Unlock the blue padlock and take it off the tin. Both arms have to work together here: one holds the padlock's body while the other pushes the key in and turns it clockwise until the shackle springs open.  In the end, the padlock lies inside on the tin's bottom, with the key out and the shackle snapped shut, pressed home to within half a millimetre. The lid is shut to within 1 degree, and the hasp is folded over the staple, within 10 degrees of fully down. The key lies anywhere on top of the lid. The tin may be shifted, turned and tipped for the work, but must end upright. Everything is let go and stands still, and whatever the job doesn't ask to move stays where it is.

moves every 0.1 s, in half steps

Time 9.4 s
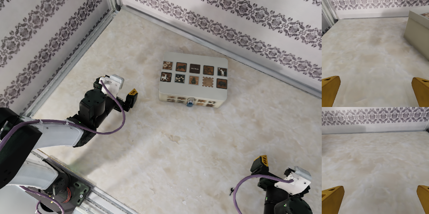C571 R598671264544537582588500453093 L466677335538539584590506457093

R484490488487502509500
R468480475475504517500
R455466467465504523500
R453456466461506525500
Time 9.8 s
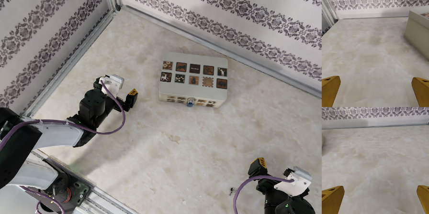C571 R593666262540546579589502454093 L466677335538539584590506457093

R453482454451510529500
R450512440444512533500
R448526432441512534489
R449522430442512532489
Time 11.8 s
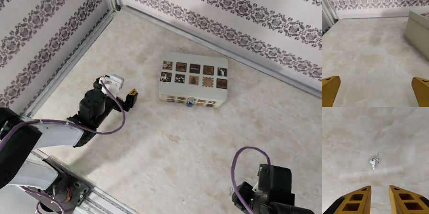C571 R565673238505600508581501441020 L466677335538539584590506457093

R475494475481502512500
R480494476485502509500
R485492479489502507500
R487490483490500505500
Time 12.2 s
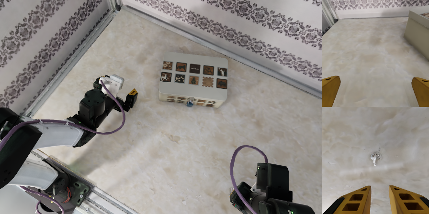C571 R563674237502600505580501440020 L466677335538539584590506457093

R487490483490500505500
R489490484491500504500
R491492485491500504500
R492496486493500503500
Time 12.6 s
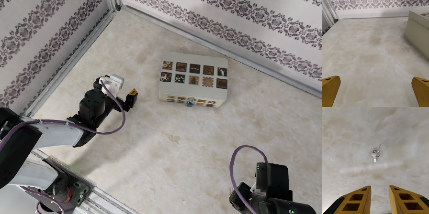C571 R562672236501600502580501440020 L466677335538539584590506457093

R496498491
R499500494
hold
hold
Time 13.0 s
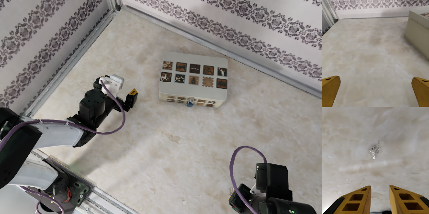C571 R562672235500600500580500440020 L466677335538539584590506457093

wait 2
R500520507513496491500
R500540514524492484500
R501538513524492484500
R510534522532494480500
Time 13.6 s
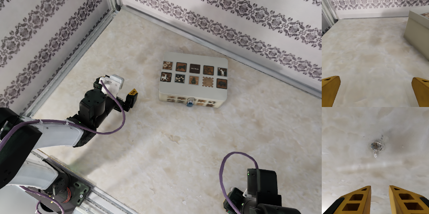C571 R559678233501600503583500444020 L466677335538539584590506457093

R518528535538494477500
R518532535536494476500
R519520531529496480500
R520512536529498480500
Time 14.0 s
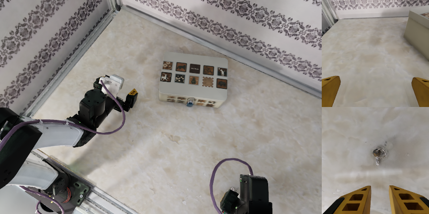C571 R560683235507599513585501447020 L466677335538539584590506457093

R519510533531498481500
R516514527528498482500
R516512524527498484500
R516510527527498484500
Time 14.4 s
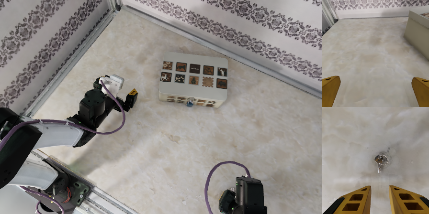C571 R560686236511597520586501448020 L466677335538539584590506457093

R516510527527498484500
R516506524524498484500
R516498524521498485500
R517492522519500488500
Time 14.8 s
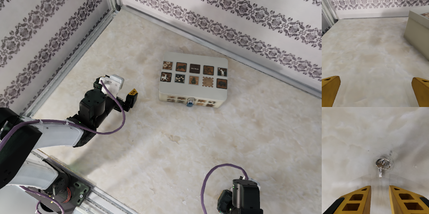C571 R560688237513596524586501450020 L466677335538539584590506457093

R516492519516500489500
R514494516515500491500
R515494514514500490500
R511494512513500491500
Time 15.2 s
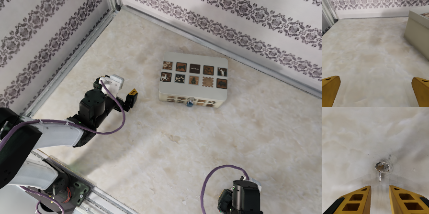C571 R561687238516595528586501449020 L466677335538539584590506457093

R509494513509500494500
R505498508505498496500
hold
hold
